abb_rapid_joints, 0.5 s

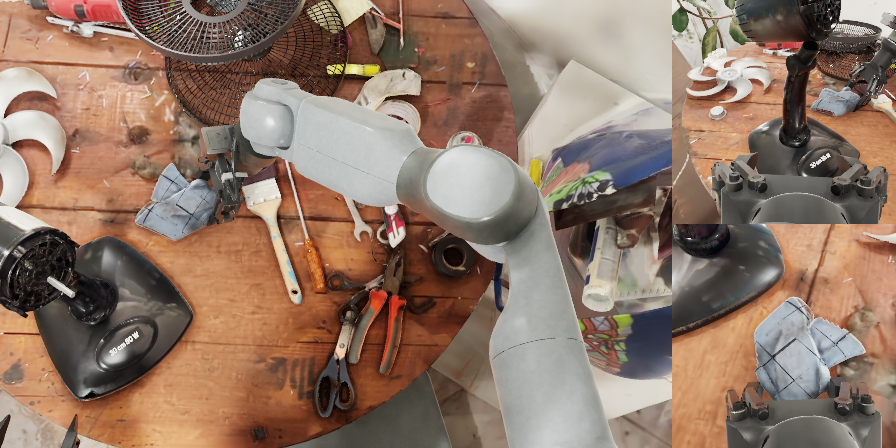R joints 14 79 -85 45 52 -12 -47, 584 68 16, -1 48 -88, 100 3 0, 70. L joints 117 -70 -72 -136 -24 32 32, 291 322 202, 78 -24 -58, -27 -96 3, 89. Camera 162 -40 1202, 27 -8 -96, -28 -96 0
T_ROB_R: MoveAbsJ [13.9,78.6,-85.3,45.5,52.4,-12.1,-46.7], vmax, fine, tool0;
T_ROB_R: g_MoveTo 69.6;
T_ROB_L: MoveAbsJ [117.4,-70.1,-71.5,-136.3,-24.3,32.5,32.5], vmax, fine, tool0;
T_ROB_L: g_MoveTo 89.4;

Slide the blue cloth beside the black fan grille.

T_ROB_R: MoveAbsJ [12.5,79.3,-81.8,44.0,51.5,-15.0,-46.1], vmax, fine, tool0;
T_ROB_R: g_MoveTo 28.8;
